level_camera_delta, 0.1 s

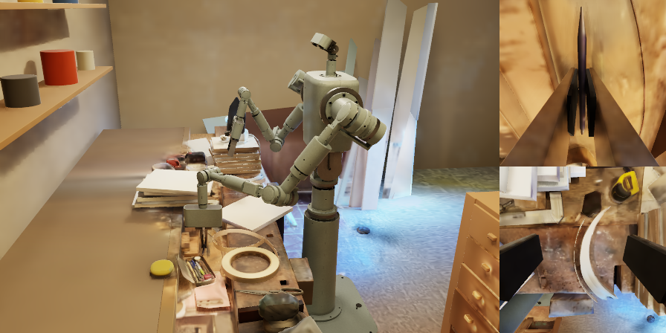R -101 715 2195, -26 96 -4, -7 2 100, 88. L -195 958 1656, 0 100 -1, 100 0 -1, 8. Camera 970, 0 34 94, 100 0 0

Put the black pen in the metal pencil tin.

R500500500500500500500 L500484501500500500492
